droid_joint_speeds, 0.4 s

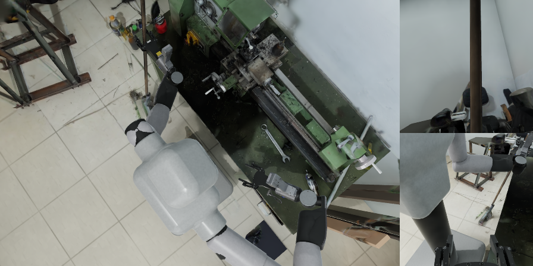R joints -65 109 39 -109 65 -19 72, 228 -124 204, -41 81 -42, 90 42 -7, 59. L joints -1 9 -30 -77 11 -5 63, 268 677 149, -2 97 24, 98 6 -19, 52. Camera 64 -27 1329, 11 13 -99, 79 -62 0

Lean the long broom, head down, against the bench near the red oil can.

[0.00, 0.00, 0.00, 0.00, 0.00, 0.00, 0.00, 0.15, 0.17, -0.25, 0.13, -0.39, 0.13, 0.15, 0.14, 0.25]
